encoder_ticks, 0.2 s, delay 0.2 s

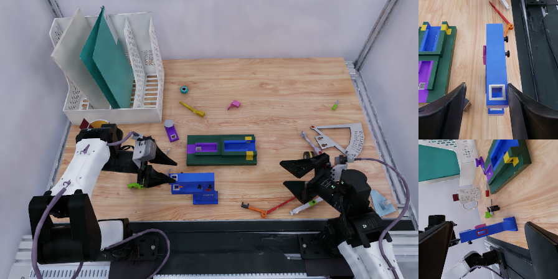R joints 12 2 8 -25 -20 78, 176 -173 132, 79 52 -32, -22 -24 -94, 83. L joints 3 69 46 -77 77 102, 165 155 179, 0 -98 -22, -100 0 -2, 43. Camera -200 51 920, 53 0 -85, -1 -100 -1
2185,2072,2134,1762,1817,2940,83,2078,2832,2566,1177,2929,3213,43

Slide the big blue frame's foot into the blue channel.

2185,2072,2134,1762,1817,2940,83,2057,2807,2544,1245,2925,3133,43
